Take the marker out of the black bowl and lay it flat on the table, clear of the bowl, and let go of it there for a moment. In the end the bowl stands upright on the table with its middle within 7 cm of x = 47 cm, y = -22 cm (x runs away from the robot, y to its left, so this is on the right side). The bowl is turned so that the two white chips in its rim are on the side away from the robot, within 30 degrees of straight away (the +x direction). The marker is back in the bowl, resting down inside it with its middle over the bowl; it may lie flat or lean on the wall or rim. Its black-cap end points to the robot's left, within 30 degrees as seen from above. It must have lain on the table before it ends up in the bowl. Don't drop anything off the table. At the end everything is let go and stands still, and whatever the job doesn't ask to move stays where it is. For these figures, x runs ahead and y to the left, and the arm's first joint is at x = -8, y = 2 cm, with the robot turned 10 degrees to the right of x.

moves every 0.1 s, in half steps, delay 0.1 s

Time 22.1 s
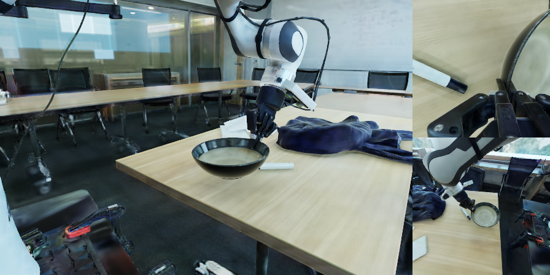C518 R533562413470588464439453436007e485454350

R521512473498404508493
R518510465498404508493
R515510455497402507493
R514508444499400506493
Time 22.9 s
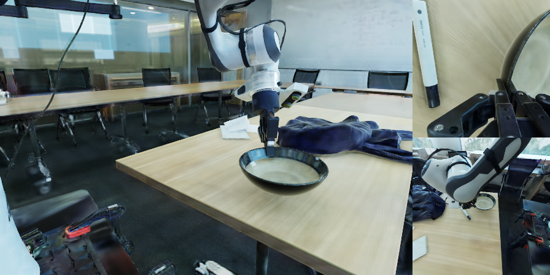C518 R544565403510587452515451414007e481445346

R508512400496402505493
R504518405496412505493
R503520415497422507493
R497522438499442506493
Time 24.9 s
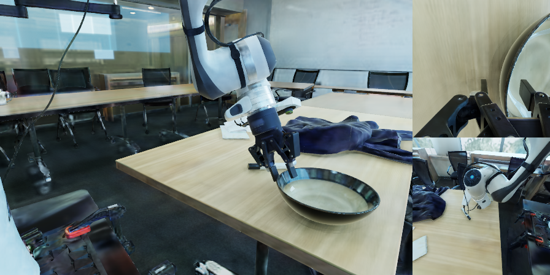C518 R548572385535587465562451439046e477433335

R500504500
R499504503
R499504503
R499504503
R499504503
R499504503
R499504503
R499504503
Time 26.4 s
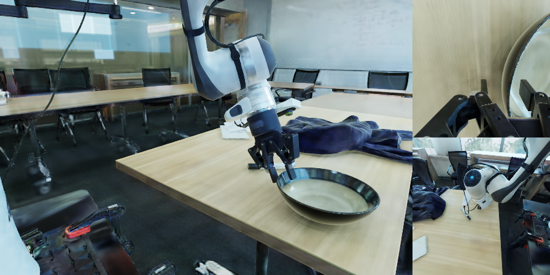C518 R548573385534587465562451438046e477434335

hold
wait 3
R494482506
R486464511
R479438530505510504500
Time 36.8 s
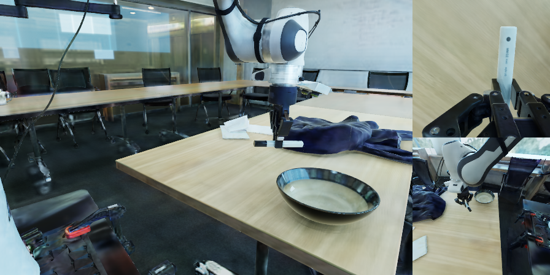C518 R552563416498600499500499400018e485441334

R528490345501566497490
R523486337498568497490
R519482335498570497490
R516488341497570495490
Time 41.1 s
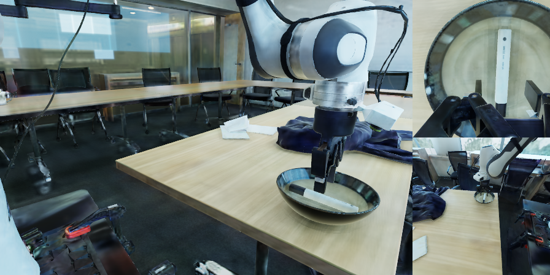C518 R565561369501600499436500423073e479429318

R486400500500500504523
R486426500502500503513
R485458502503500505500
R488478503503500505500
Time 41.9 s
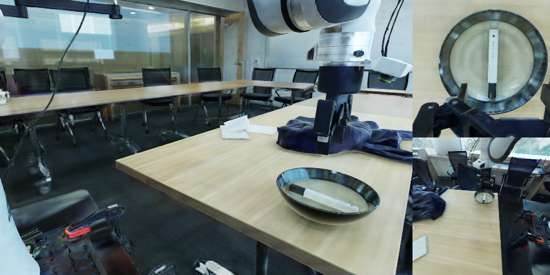C518 R564549368501600498436499423091e472423317

R494498509
R497498507
R500498504
R502498503
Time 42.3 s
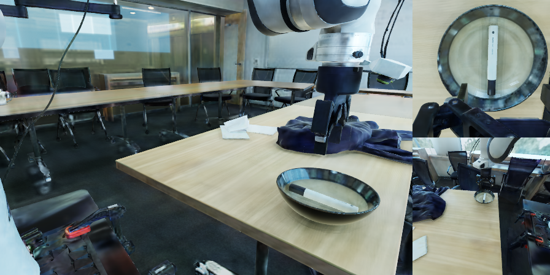C518 R562549368499600499436499423091e472423317

R504498502
R504498502
R504500502
hold
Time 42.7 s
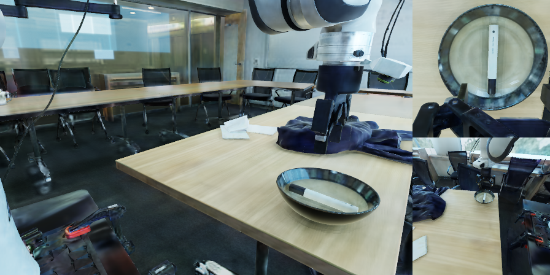C518 R563548368499600499436499423091e472423317

hold
hold
hold
hold
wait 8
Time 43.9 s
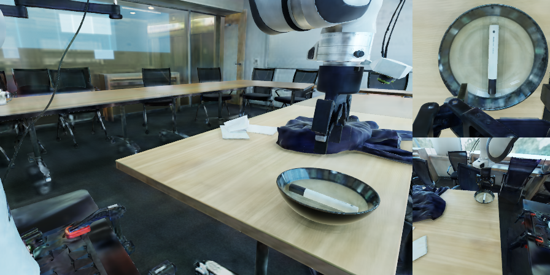C518 R563548369499600499436499423091e472423317

hold
hold
hold
hold
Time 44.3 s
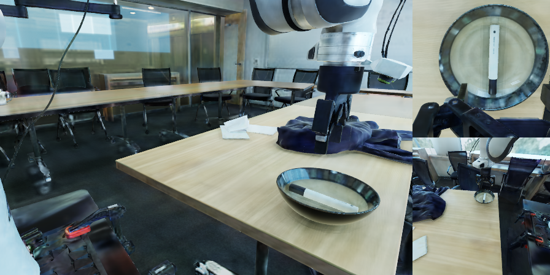C518 R563548369499600499436499423091e473424317

hold
hold
hold
hold
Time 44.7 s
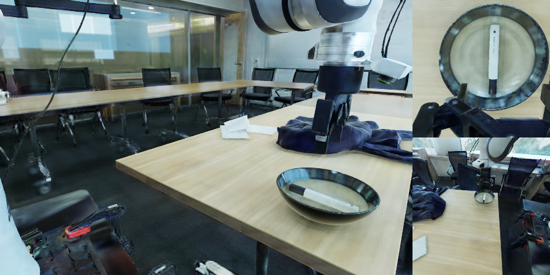C518 R563548369499600499436499423091e473424317

done
